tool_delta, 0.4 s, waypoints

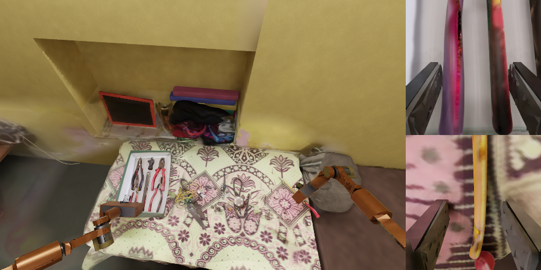R 506 980 363, 0 100 0, 86 0 52, 30. L -350 963 326, 3 86 51, 100 0 -6, 37. Base. Camera 995, 0 78 62, 100 0 0

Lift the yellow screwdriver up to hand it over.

R501500500500500500470 L498503501500499500515
